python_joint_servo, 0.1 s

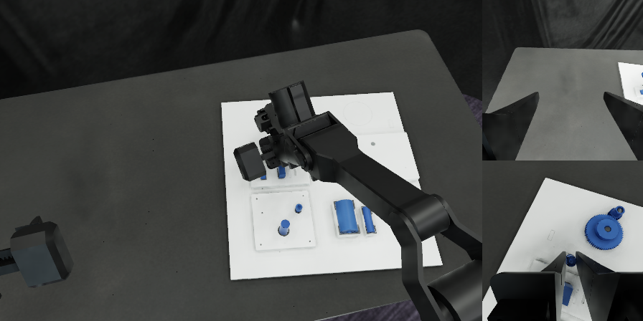R joints 11 121 86 -22 0 0, 513 -157 48, 53 10 -84, 18 -98 0, 10. L joints -1 71 75 -44 0 -1, 357 241 291, 77 -2 -64, -1 -100 2, 86. Camera 152 -6 749, 44 -10 -89, -25 -97 -1
right.servo_j([0.183, 2.112, 1.496, -0.377, -0.005, 0.003])
right.gripper.move(0.010)
left.servo_j([-0.019, 1.236, 1.308, -0.765, 0.004, -0.020])
left.gripper.move(0.086)

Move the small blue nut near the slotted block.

right.servo_j([0.188, 2.115, 1.493, -0.372, -0.004, 0.004])
right.gripper.move(0.005)
